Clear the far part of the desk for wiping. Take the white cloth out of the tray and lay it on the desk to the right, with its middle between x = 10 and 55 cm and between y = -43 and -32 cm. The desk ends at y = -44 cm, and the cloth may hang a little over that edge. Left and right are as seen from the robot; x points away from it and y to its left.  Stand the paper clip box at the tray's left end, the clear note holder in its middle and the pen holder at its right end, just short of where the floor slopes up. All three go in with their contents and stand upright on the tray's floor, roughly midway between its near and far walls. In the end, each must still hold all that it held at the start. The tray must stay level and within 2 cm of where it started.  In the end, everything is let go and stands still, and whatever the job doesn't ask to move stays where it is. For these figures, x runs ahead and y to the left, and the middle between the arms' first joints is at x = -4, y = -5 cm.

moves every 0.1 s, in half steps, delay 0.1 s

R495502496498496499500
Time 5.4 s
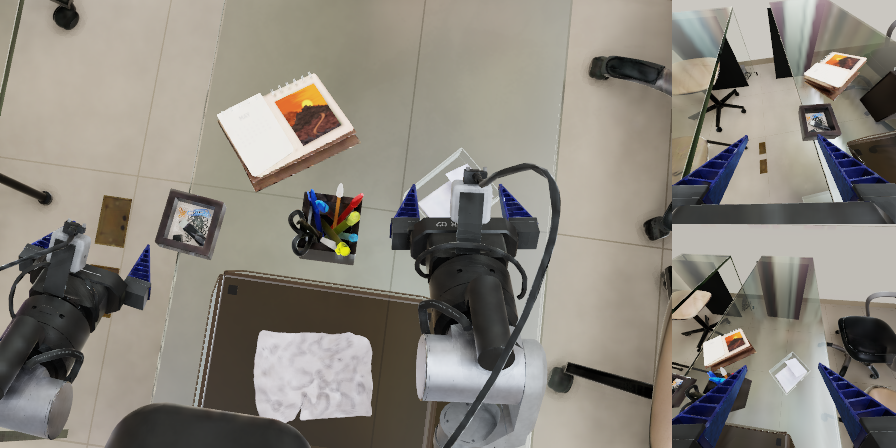C579 R539788315500557582600499500104e533784209 L427820305524558578595501470103e398777187

R490504492496492500500
R484510480487482499495e564488498
R477514473484474498495e586480501
R469522461479464493478
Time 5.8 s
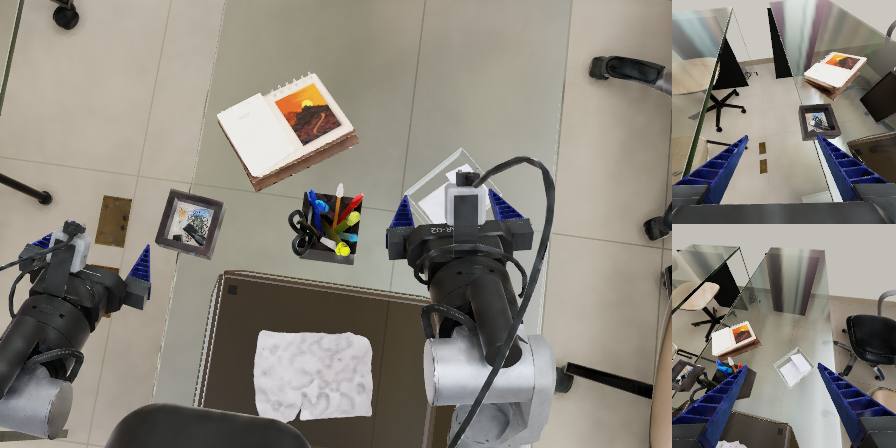C579 R535790311490563577599499513100e541782209 L427820305524558578595501470103e398777187

R458526450474458494481
R461524447473456493465e576466521
R461524447472454490474e580458527
R460528451473452487475
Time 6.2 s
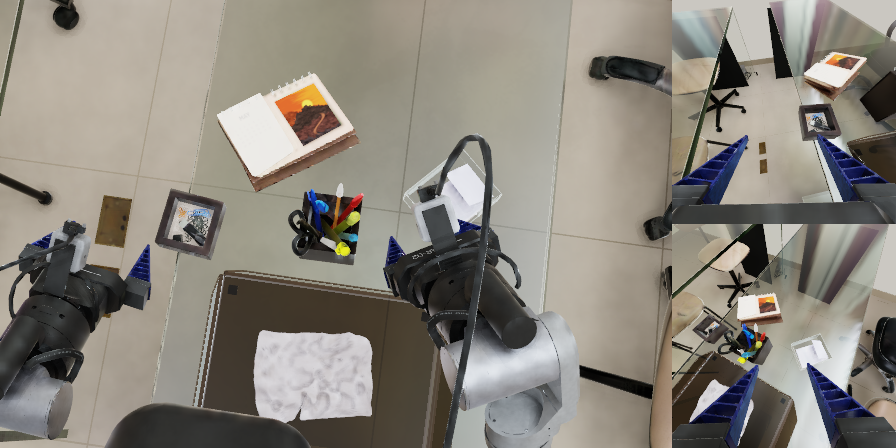C579 R525795300471577557590501544058e554777213 L427820305524558578595501470103e398777187

R451528456476452486487
R450530460476454484487e540460555
R449530461477454482493e539452562
R453532463480452476493
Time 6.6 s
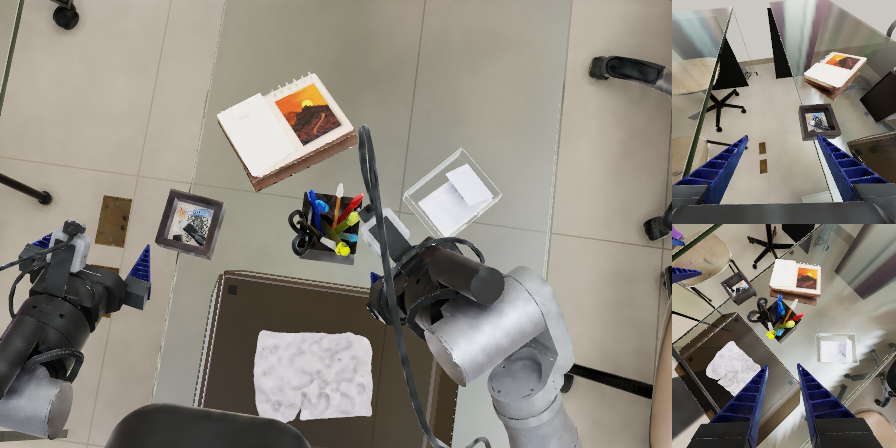C579 R515801291465588531569502572040e561770223 L427820305524558578595501470103e398777187

R449532461480452476495
R446534463482454475495
R444536464487452475500e485464572
R445538464487452473500e476464572
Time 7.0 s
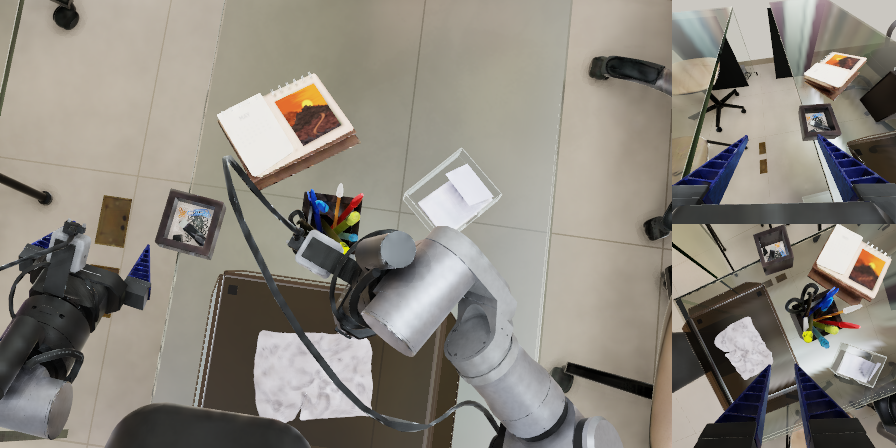C579 R503808283474596509541503591035e558765237 L427820305524558578595501470103e398777187

R451542467490454472500
R451544467492456473500
R455544468494458474500e449478555
R466546477498468480500e458480543
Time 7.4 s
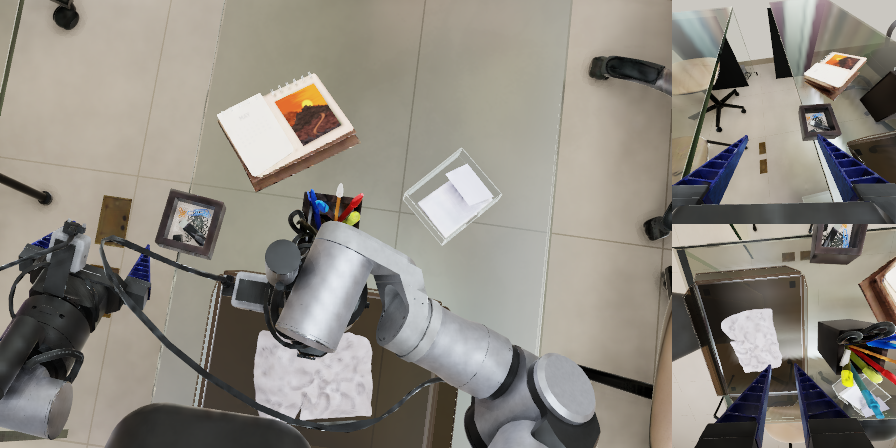C579 R494817276493600497511503599034e551761248 L427820305524558578595501470103e398777187

R475546483500476485500
R489538489499486491500
R493530495
R500516500e508482512
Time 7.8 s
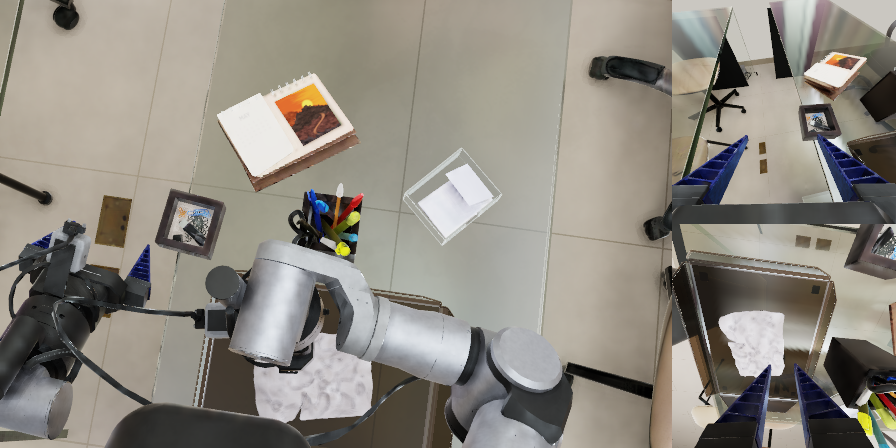C579 R490825274500600497500503600034e545759253 L427820305524558578595501470103e398777187

R499506497e507480514
R505498504
hold
hold
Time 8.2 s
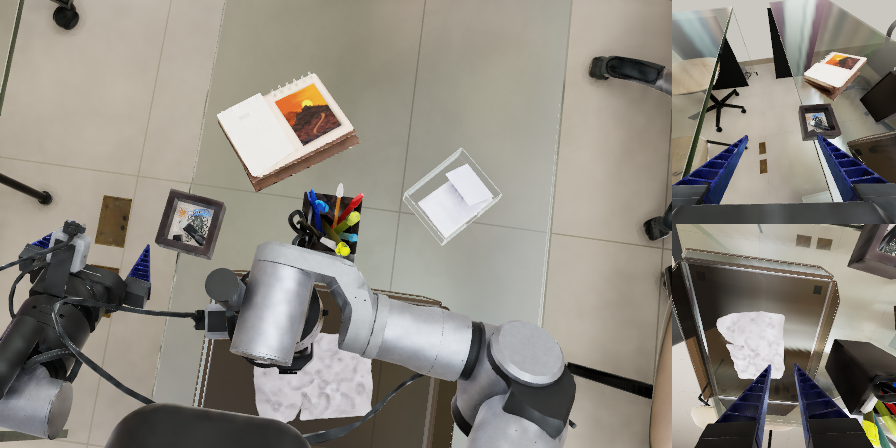C579 R490826273500600496500504600034e546758253 L427820305524558578595501470103e398777187

R501512498
R499524497
R499546493498502499495
R498562490498502499495e499498502
R499556491e501492507
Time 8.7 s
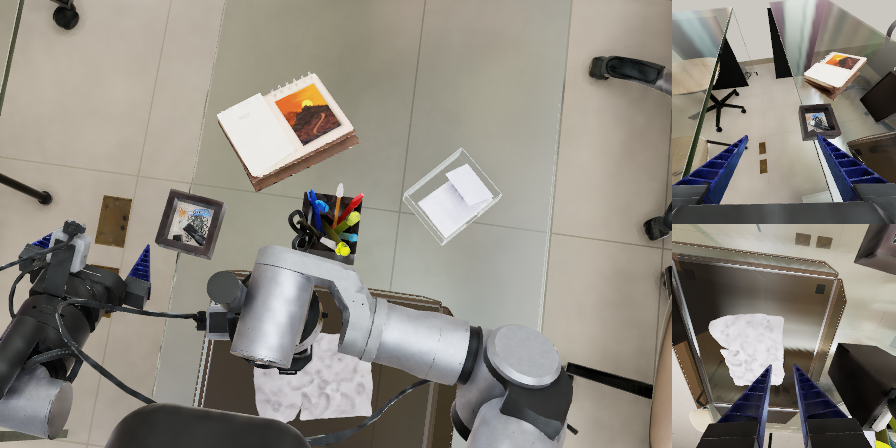C579 R489834272499600496501504600030e546759253 L427820305524558578595501470103e398777187

R507538499
R502524501
R499516497
R497510497
